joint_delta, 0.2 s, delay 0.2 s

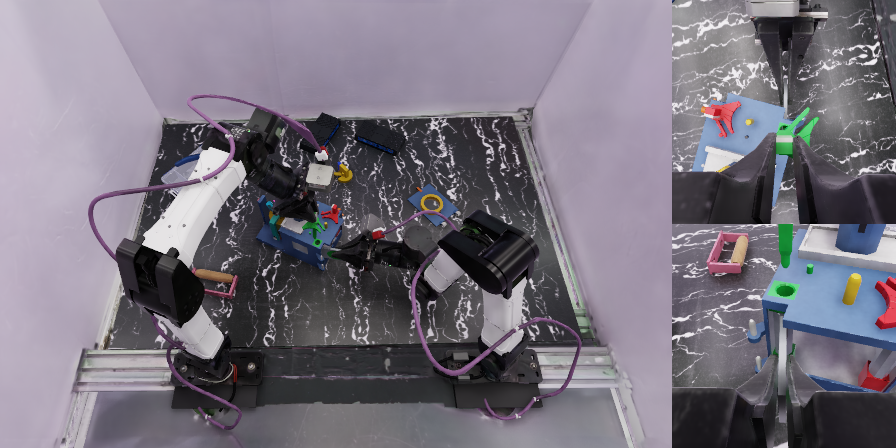R joints 39 112 27 85 -39 0, 247 36 93, 21 98 -1, 98 -21 0, 5. L joints -23 95 97 -78 48 72, 258 82 247, -15 -75 -64, -98 20 0, 11. Camera -178 29 962, 50 1 -87, -1 -100 -1

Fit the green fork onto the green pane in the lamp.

R498501503495499501495 L508495469521516509489
